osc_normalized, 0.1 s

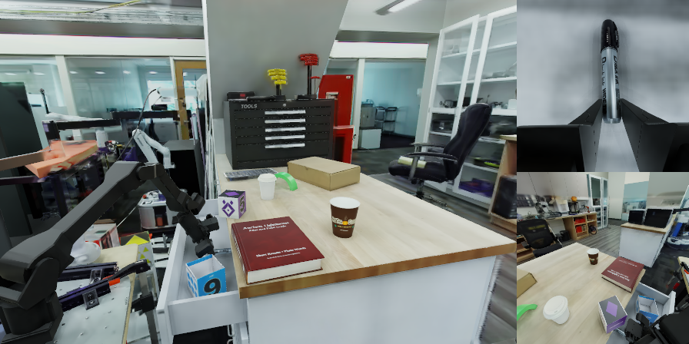R 374 377 -131, 47 -1 -88, -4 -100 -1, 18. Camera 246 -472 414, 35 90 -27, 93 -37 -3

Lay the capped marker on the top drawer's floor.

[-0.002, 0.001, -0.023, 0.000, 0.000, 0.000, 0.73]
